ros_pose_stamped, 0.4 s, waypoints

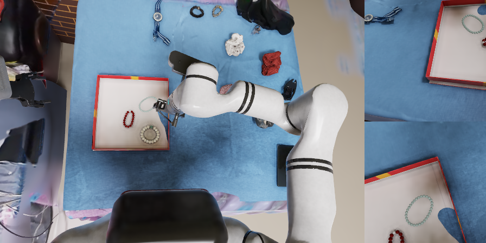R 328 -40 165, 11 11 -99, -28 -95 -14, 58. L 389 327 172, 31 -41 -86, -95 -19 -25, 64. Camera 149 5 861, 21 -12 -97, -2 -99 12
right_pose: {position: {x: 0.3280, y: -0.0398, z: 0.1652}, orientation: {x: -0.986, y: 0.146, z: -0.047, w: 0.064}}
right_gripper: {position: 0.0577}
left_pose: {position: {x: 0.3887, y: 0.3268, z: 0.1719}, orientation: {x: 0.725, y: -0.634, z: 0.262, w: 0.054}}
left_gripper: {position: 0.0635}

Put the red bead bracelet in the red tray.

right_pose: {position: {x: 0.3262, y: -0.1117, z: 0.2052}, orientation: {x: -0.985, y: 0.154, z: -0.045, w: 0.058}}
right_gripper: {position: 0.0623}
left_pose: {position: {x: 0.3883, y: 0.3269, z: 0.1716}, orientation: {x: 0.725, y: -0.636, z: 0.259, w: 0.057}}
left_gripper: {position: 0.0642}
